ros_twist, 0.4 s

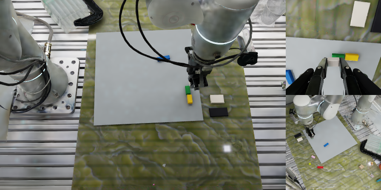R 523 -13 54, 0 0 -100, 12 -99 0, 23. Camera 356 -357 827, 0 36 -93, 100 0 -1

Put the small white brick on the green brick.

twist: {linear: {x: -0.009, y: -0.015, z: 0.001}, angular: {x: 0.00, y: -0.01, z: -0.12}}
gripper: {position: 0.000}
